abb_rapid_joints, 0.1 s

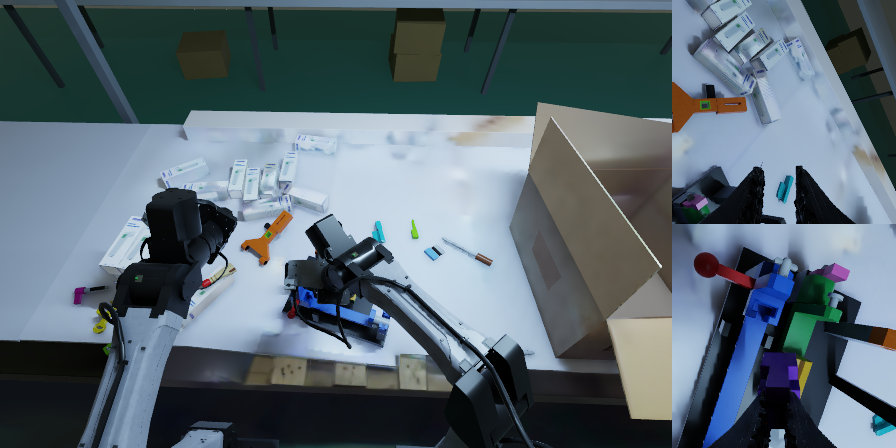R joints 39 99 90 -55 -2 -56, 319 41 191, 32 31 -90, 94 3 34, 10. L joints -1 68 80 -40 0 -58, 367 230 362, 88 0 -48, 40 -53 74, 18. Camera -53 -8 872, 62 3 -78, 4 -100 -1
T_ROB_R: MoveAbsJ [39.3,98.7,89.8,-54.9,-2.0,-55.6], vmax, fine, tool0;
T_ROB_R: g_MoveTo 9.5;
T_ROB_L: MoveAbsJ [-0.6,68.4,79.7,-39.5,-0.5,-58.3], vmax, fine, tool0;
T_ROB_L: g_MoveTo 18.3;

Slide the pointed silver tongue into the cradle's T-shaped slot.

T_ROB_R: MoveAbsJ [40.4,108.0,102.9,-66.3,-3.4,-42.6], vmax, fine, tool0;
T_ROB_R: g_MoveTo 0.0;
T_ROB_L: g_MoveTo 17.8;
